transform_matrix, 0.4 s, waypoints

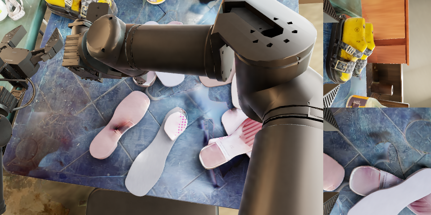R 446 21 75, 15 2 -99, -8 -100 -3, 108. L 585 246 165, 96 -12 -26, -13 -99 -1, 108. Camera 158 -195 703, 31 14 -94, 4 -99 -14
right matrix: 0.986 -0.076 0.145 0.446 -0.080 -0.997 0.022 0.021 0.143 -0.033 -0.989 0.075; gripper: 0.108
left matrix: 0.255 -0.130 0.958 0.585 -0.044 -0.991 -0.123 0.246 0.966 -0.011 -0.259 0.165; gripper: 0.108

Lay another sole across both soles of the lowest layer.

right matrix: 0.873 0.278 0.400 0.589 0.216 -0.957 0.193 -0.031 0.437 -0.082 -0.896 0.073
